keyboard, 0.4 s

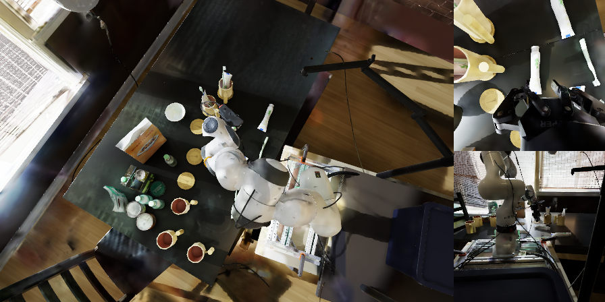R 7 1247 417, 22 95 23, 72 0 -69, 61. Camera 1337, 0 97 24, 100 0 0

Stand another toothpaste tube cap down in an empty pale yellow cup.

> x1
